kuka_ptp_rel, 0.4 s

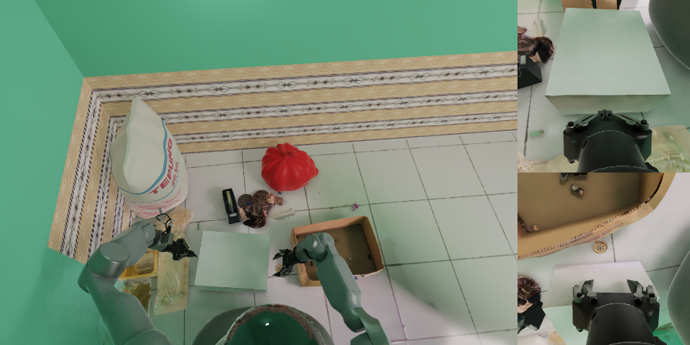R joints -45 73 3 70 150 12 73, 378 -36 88, -10 54 -84, -99 1 13, 69. L joints -2 -47 101 -45 -50 -32 43, 414 306 81, -5 -55 -83, -100 4 3, 0. Camera 69 21 1528, 47 1 -88, 4 -100 0

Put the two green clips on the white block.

R: PTP_REL {A1 -0.08, A2 -0.05, A3 0.06, A4 -0.08, A5 0.01, A6 -0.10, A7 -0.04}
R: GRIP(67.8)
L: PTP_REL {A1 1.08, A2 0.67, A3 -3.06, A4 0.06, A5 1.83, A6 0.83, A7 0.67}
